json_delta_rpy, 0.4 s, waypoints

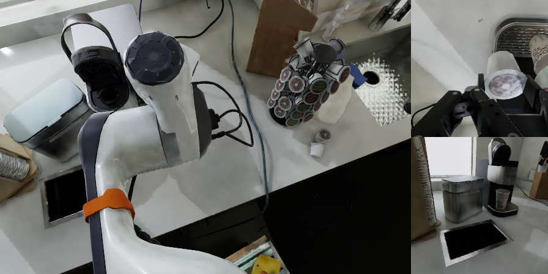R 537 -110 321, 35 -8 -93, 16 99 -2, 49. Camera 226 -51 860, 32 -17 -93, -47 -88 0

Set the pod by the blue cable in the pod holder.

{"arm": {"position": {"x": 104.4, "y": 126.8, "z": 51.3}, "rotation": {"roll": 1.1, "pitch": 0.8, "yaw": 10.1}, "grip": 0.11}}
